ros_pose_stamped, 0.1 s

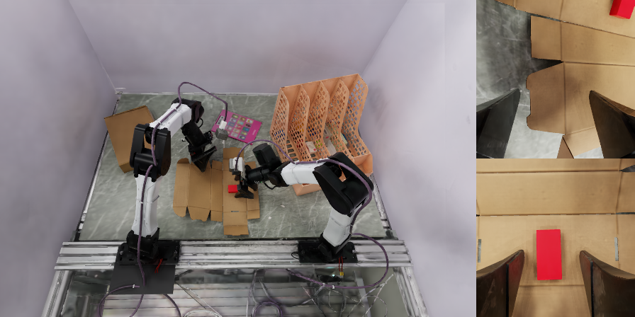R 247 8 21, -1 82 -57, 100 2 1, 70. L 341 143 50, -31 -45 -84, -88 -20 43, 88. Camera -186 43 943, 52 -4 -85, -1 -100 4
right_pose: {position: {x: 0.2470, y: 0.0081, z: 0.0214}, orientation: {x: -0.620, y: -0.635, z: -0.326, w: 0.326}}
right_gripper: {position: 0.0698}
left_pose: {position: {x: 0.3415, y: 0.1431, z: 0.0499}, orientation: {x: 0.773, y: -0.567, z: 0.010, w: 0.283}}
left_gripper: {position: 0.0875}

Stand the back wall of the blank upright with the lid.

right_pose: {position: {x: 0.2452, y: 0.0058, z: 0.0187}, orientation: {x: -0.626, y: -0.635, z: -0.319, w: 0.322}}
right_gripper: {position: 0.0699}
left_pose: {position: {x: 0.3428, y: 0.1450, z: 0.0566}, orientation: {x: 0.772, y: -0.572, z: 0.026, w: 0.278}}
left_gripper: {position: 0.0880}
